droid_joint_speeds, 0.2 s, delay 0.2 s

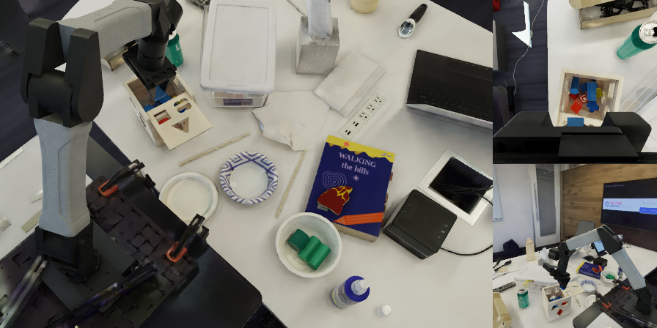R joints 23 130 102 -58 -21 -58, 383 190 182, -8 35 -93, 98 -12 -13, 26. Camera 86 -343 932, 34 29 -89, 65 -76 0

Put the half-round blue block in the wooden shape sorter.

[0.03, 0.27, 0.07, 0.10, 0.00, -0.09, 0.79]
